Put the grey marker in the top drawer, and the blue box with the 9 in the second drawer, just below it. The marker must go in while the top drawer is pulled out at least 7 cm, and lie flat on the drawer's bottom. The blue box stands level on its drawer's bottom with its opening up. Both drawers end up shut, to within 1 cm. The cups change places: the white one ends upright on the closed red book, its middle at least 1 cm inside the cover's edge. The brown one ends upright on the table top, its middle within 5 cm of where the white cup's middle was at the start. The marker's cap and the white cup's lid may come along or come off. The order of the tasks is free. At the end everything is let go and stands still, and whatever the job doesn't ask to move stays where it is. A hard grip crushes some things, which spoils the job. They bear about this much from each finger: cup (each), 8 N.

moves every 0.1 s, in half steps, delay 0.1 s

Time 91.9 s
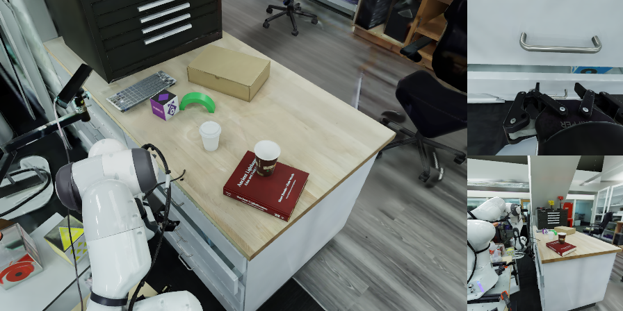C549 R441811441555568548567498426088e431659371

R514532539507498500500
R512532538
R512532535
R512534535
R515534534
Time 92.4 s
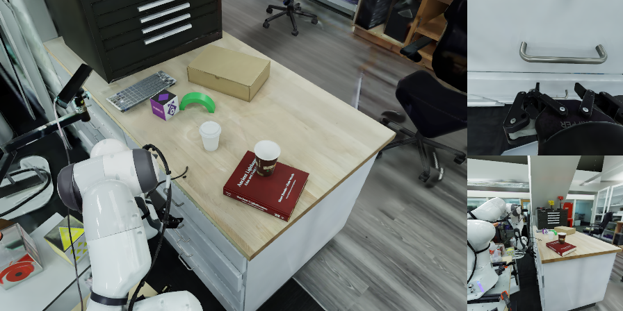C549 R444810444556567549567498426088e432660371

R516534535
R513534533
R509534528
R505534524
R501536522
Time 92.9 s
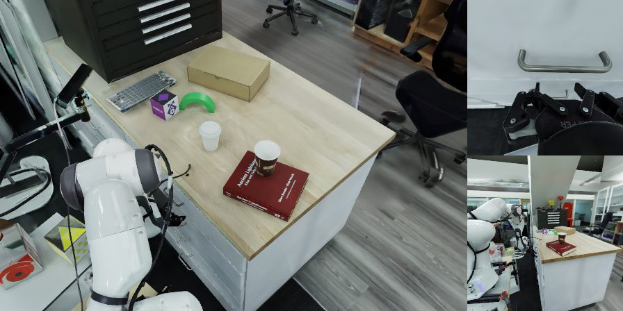C549 R446810446556567549567499426088e432661372

R499536521
R499536521
R500534516
R499528513
R501516510
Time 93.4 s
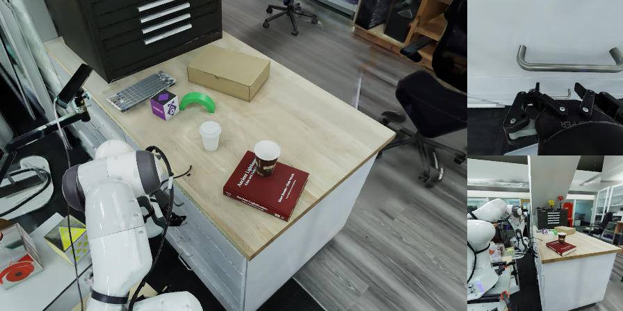C549 R446814447554568550567500426088e432663372

R501504510
R500500500500500500500
R500500500
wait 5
R488482481
R475470464499498497500
R457436439501498494500
R441404416502496492500
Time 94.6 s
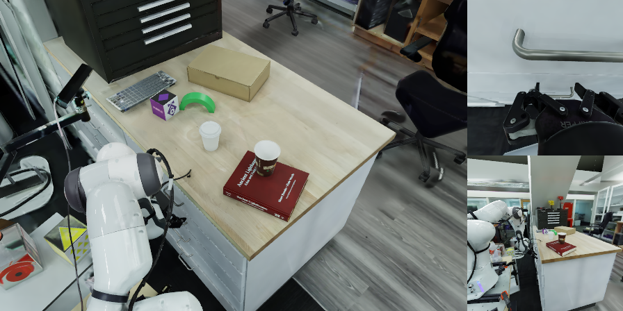C549 R445816447554568550568499427088e431663372

R438364405503498490500
R455378415502500492500
R468362416501504494500
R486350426501508494500
R496336432502512492500
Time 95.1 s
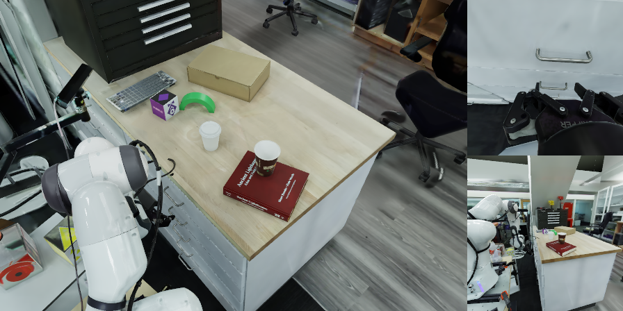C549 R436798440556563554570500428088e427650365

R498368441500508493500
R500362444501506491500
R504356446501508491500
R509344457502508489500
R512332465502506489500
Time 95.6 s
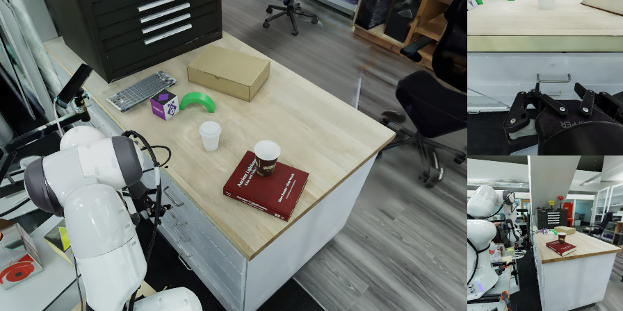C549 R436775440561558555566502425088e430634355

R526334483504500489500
R541342497505498487500
R554378507503496488500
R560412517502492489500
R562438525501490491500
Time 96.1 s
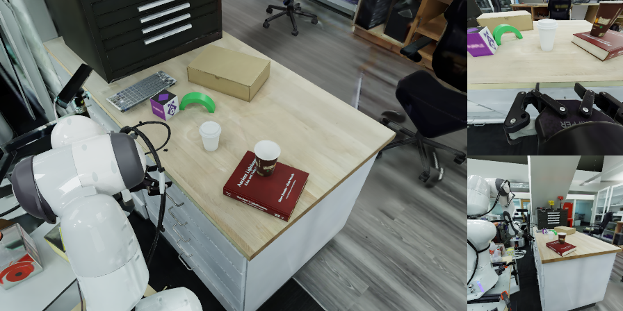C549 R443748448564549559567503426088e436623346

R542464508497490493500
R537478515496488495500
R534480529499486495500
R541480545499484495500
R530486536499488497500
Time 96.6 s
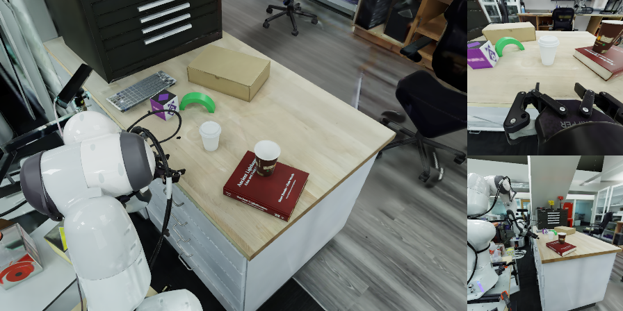C549 R453743456562544564571501430088e440622346

R527494537499490497500
R521502536499490497500
R516508535499490497500
R514512532498490499500
R511514528497492501500
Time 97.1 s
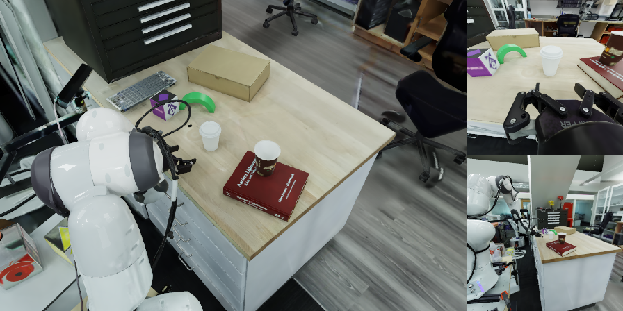C549 R461741464560541568575500434088e442623348

R501512517497494501500
R496512514
R494512510
R494512510
R497512512
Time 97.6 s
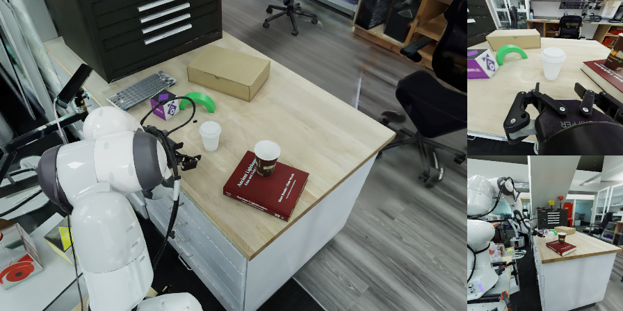C549 R463742468559541569576500435088e443624350

R497512512
R498512511
R494512506
R492510502
R488510500
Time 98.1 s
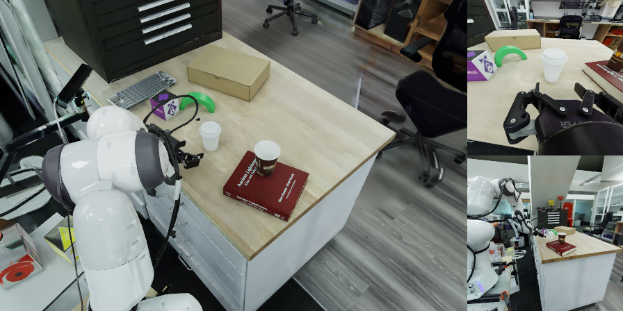C549 R465742470559541569576500435088e444625352

R486508496
R486508496
R487508495
R489506496
R490504497
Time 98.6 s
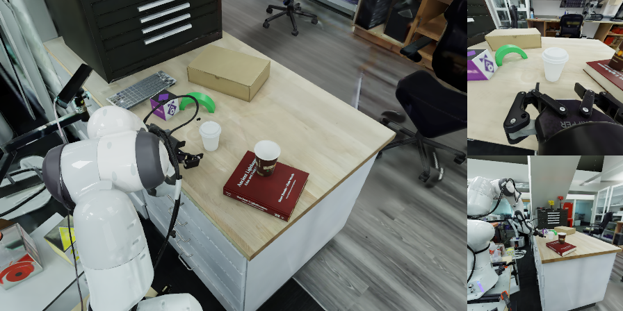C549 R465743470558542570577500436088e444626352

R493502496
R495502497
hold
hold
hold
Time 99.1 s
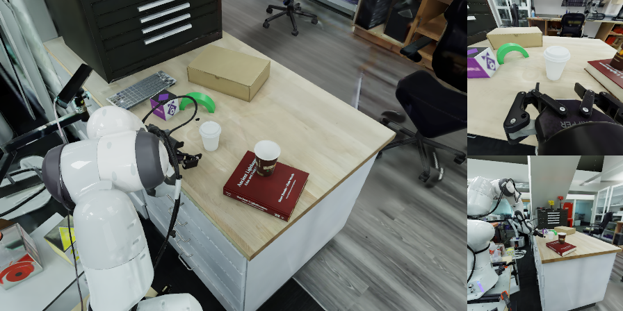C549 R463743470558543570577500436088e444626352

R504500498
R504500498
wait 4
R514500508
R525504520
R538506534
R543510549
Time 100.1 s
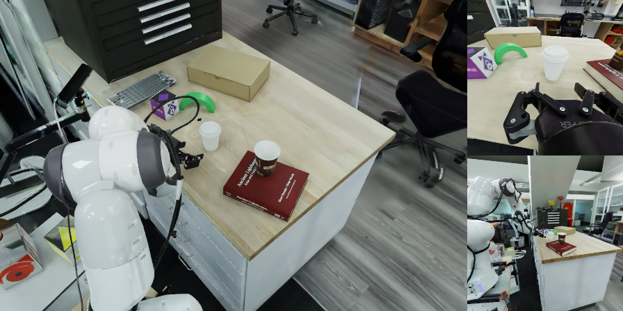C549 R467743471559542569576499435088e445627353

R545516566
R543520572
R530518562
R524516558
R518512552
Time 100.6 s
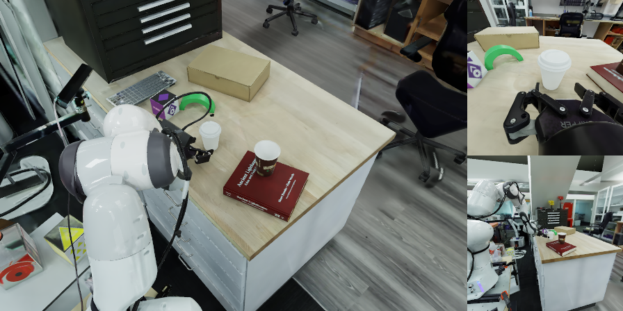C549 R475746479559543568576499435088e448631358

R517508550
R517506545
R512504538
R517494534
R523486532
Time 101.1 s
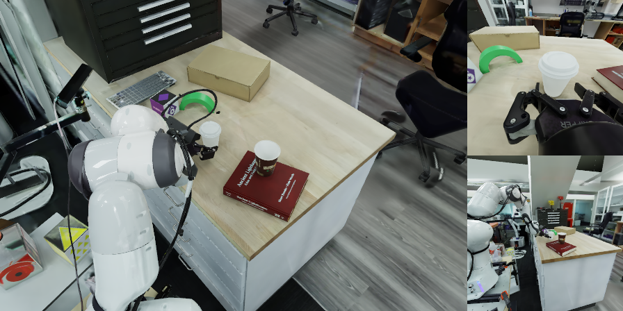C549 R478747484559543568576499435088e449634361

R519486527
R512488523
R503494518
R498498515
R496498514
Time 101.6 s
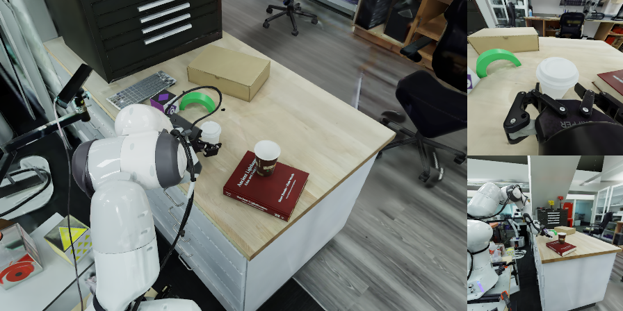C549 R481745486559543568576499435088e450635361

R497498512
R499498513
R499500509
R499500506
R496500502
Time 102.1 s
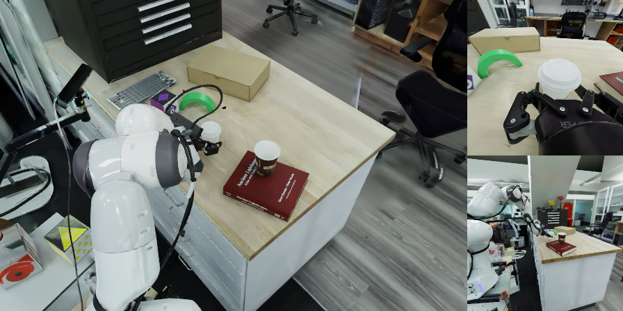C549 R481745487558543569577499436088e450635362

R496500500
hold
hold
hold
R504498498
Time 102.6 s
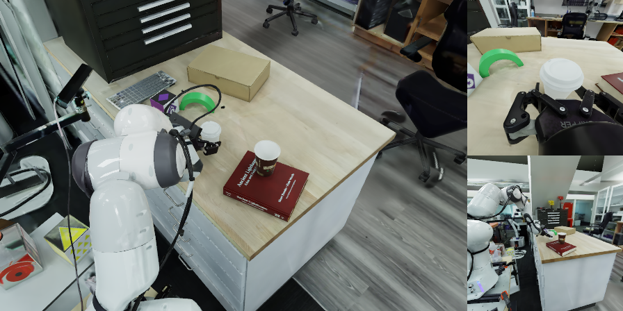C549 R480745488558542570577499436088e450636362

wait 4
R499498497502500501483
R499498497502500501483
R499498497502500501485
R499496497
R499482497
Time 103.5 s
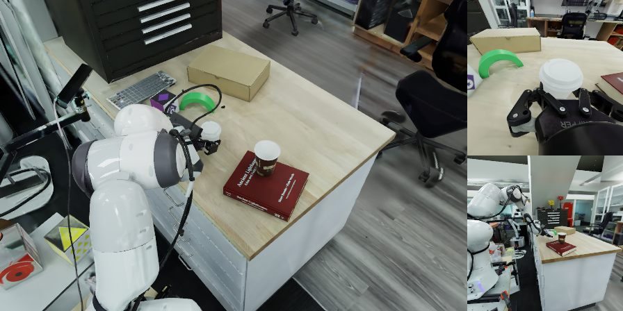C549 R480745488558542570577500436071e450635362

R499466497
R499440497
R500418496
R501414491
R502418485
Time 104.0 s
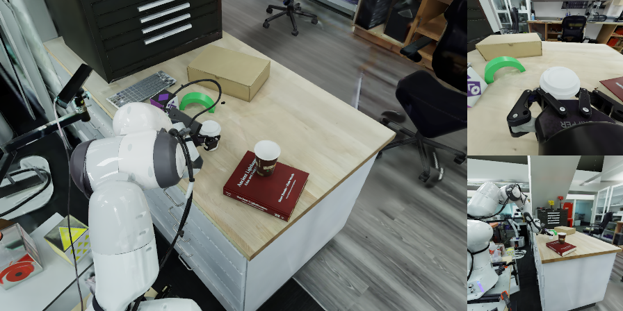C549 R480737490557540572578502437072e450633360

R504448477493502500500
R504472474493502500500
R505492473492502502500
R505500475490504501500
R504500477491504499500
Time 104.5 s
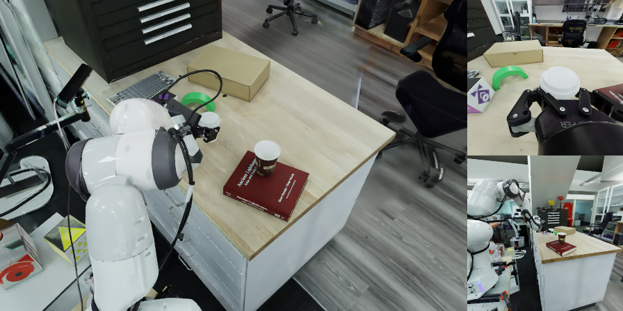C549 R480730490557540572578502437072e451629357

R505498480493502500500
R503494483
R501494487
R502494492
R502498497
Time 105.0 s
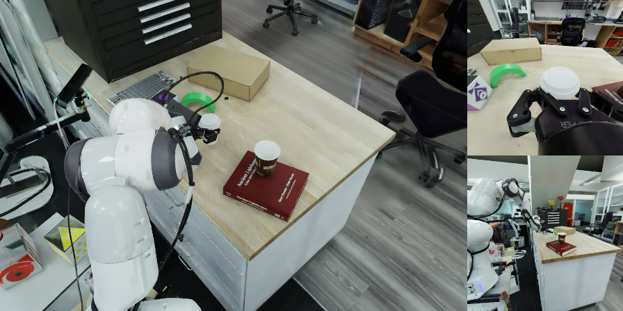C549 R480730488558542570577500437072e451628356

hold
R499504502
R498504503
R498502503
R498502503
R498502503
R498502503
R498502503
R500502504
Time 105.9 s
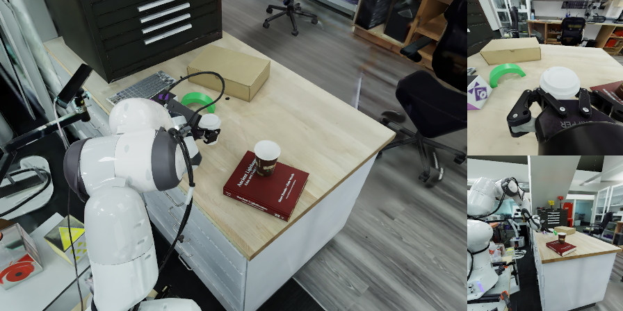C549 R480730487557542570577500437072e451627355

R500502504
R502502504
R511498478500502500500
R521494452500504500500
R531488425
R536478405501506498500
R539468395503506499500
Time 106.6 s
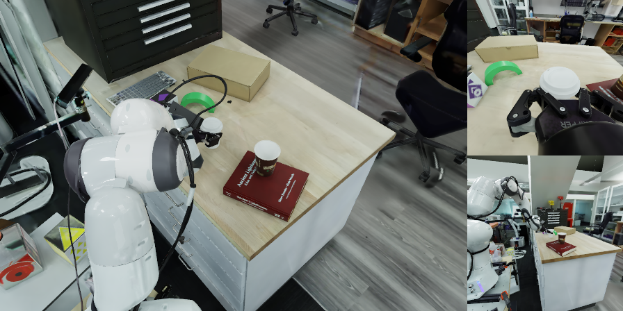C549 R484732481559544568576499435072e452625352

R528466414505504499500
R529466412507504500500
R531468409507504500500
R536470400507506500500
R531472416505504499500
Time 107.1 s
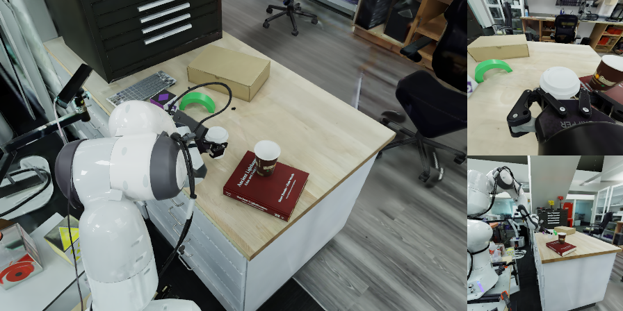C549 R489729466561545566574498433072e454618343

R532470414505504499500
R533468413508504498500
R538468404508506498500
R532470419507504500500
R536468417507504500500
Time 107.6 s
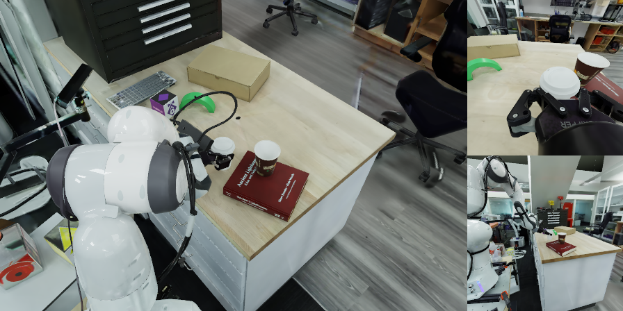C549 R495727452563545563571498430072e456612334

R538466416507506500500
R545466408507508500500
R536470424507506500500
R542470422510506499500
R547470421510508499500
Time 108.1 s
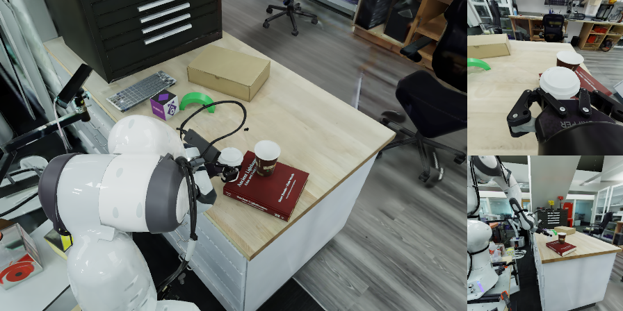C549 R502725439566545560568497427072e459608324

R553470415508510498500
R545472429507508500500
R549472434507508500500
R559472435508510498500
R570474432508512498500
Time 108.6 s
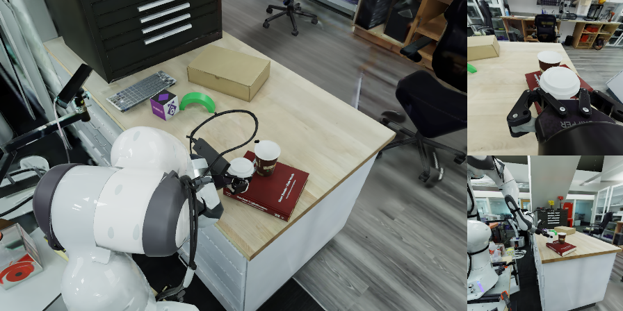C549 R511723426570545556563498422072e461606316

R559476444508510498500
R565480457508514498500
R572482468508516498500
R585486474508520498500
R571488482507516500500
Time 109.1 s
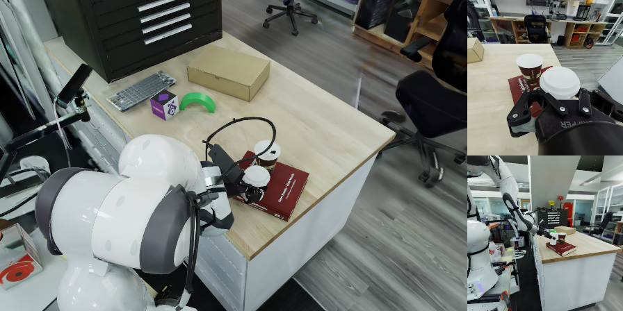C549 R524722418576544548555497417072e462605313

R576494501507520500500
R584502520507522500500
R586508528507522500500
R581528532503520499500
R568544531503518499500
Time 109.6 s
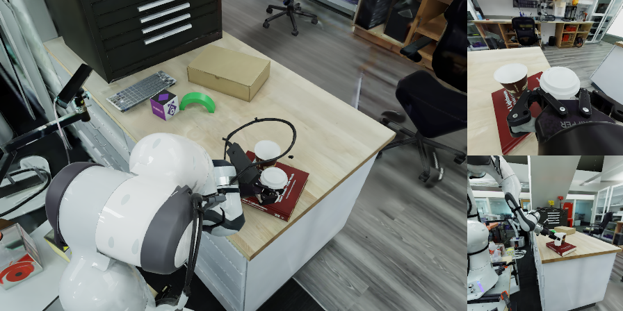C549 R537721416581543540545499411072e464606316

R547542526503512499500
R532544524504508500500
R524540519504506500500
R519532516505506499500
R517526515505504499500
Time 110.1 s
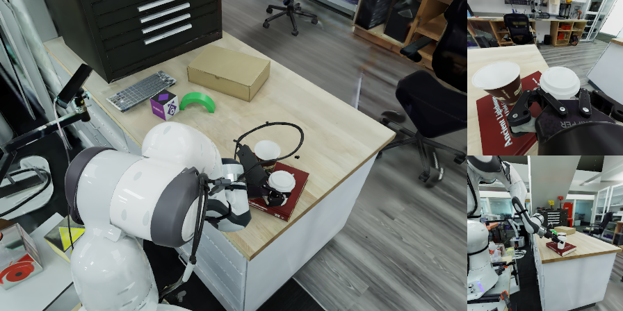C549 R542729418582544536541498409072e465609326

R512520514505502499500
R510518515507502497500
R506516513507502497500
R503518514507500497500
R502514515505500496500
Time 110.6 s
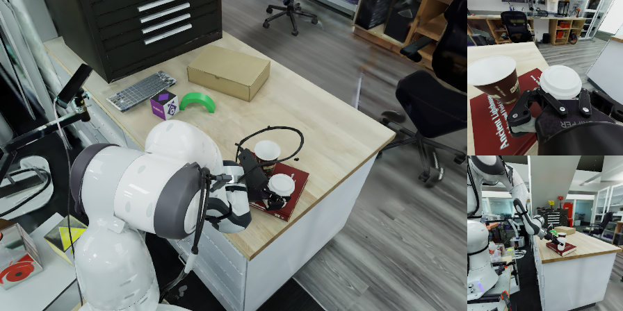C549 R542733417582545535539498408072e465610329

R504510516505500496500
R506504517505500496500
R506502517507500497500
R506500517508500495500
R506500517508500495500
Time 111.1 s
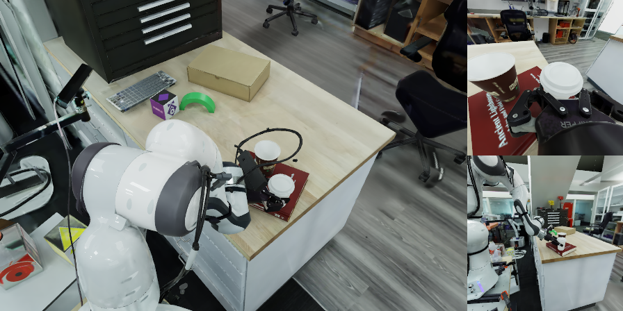C549 R542734417583545534539499408072e465611330

R506500517505498496500
R502502515
R501502510
R501500505
hold
